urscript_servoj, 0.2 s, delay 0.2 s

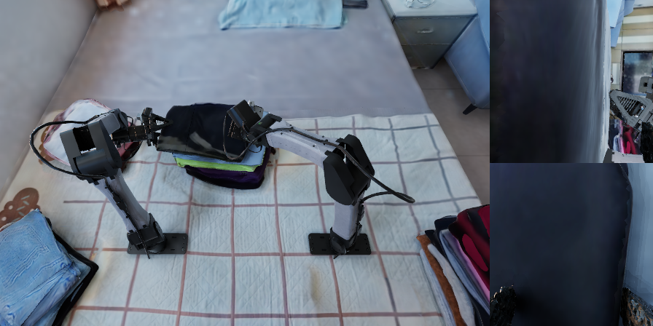R joints 46 110 87 -31 16 53, 380 14 134, 59 21 -78, -11 -94 -33, 73. L joints 22 119 81 -56 74 10, 401 298 123, 33 -90 -27, 0 -29 96, 94. Camera -137 -11 848, 48 2 -88, 1 -100 -2
servoj([0.8004, 1.9170, 1.5187, -0.5407, 0.2792, 0.9223]) # right
rq_move(57) # right
servoj([0.3872, 2.0815, 1.4129, -0.9737, 1.2890, 0.1792]) # left
rq_move(0) # left

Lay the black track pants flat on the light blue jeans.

servoj([0.8215, 1.9472, 1.5468, -0.5123, 0.2604, 0.9328]) # right
rq_move(59) # right
servoj([0.3872, 2.0832, 1.4096, -0.9674, 1.2880, 0.1776]) # left
rq_move(165) # left
